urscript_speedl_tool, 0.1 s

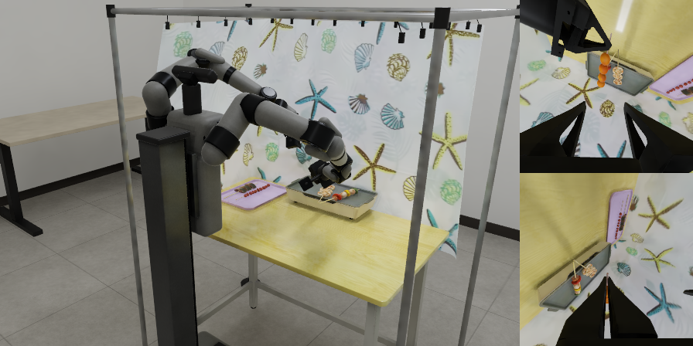R 209 644 1702, -31 54 79, -51 -79 34, 2. L 181 519 1748, 47 84 28, -84 33 43, 60. Camera 858, 0 34 94, 100 0 0

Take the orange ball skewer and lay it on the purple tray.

speedl(in_tool([0.021, -0.017, 0.003, 0.03, 0.05, 0.05]), a=5) # right
rq_move(255) # right
speedl(in_tool([-0.046, -0.004, 0.146, 0.31, 0.35, 0.06]), a=5) # left
rq_move(84) # left
